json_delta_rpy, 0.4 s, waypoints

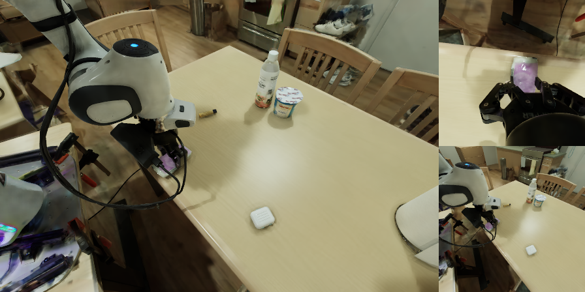R 406 -53 22, 0 1 -100, -34 94 1, 57. Camera 357 -422 526, 31 54 -78, 87 -50 1

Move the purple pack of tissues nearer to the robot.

{"arm": {"position": {"x": 2.0, "y": -2.0, "z": -7.3}, "rotation": {"roll": -0.7, "pitch": 0.2, "yaw": 0.1}, "grip": 0.20}}
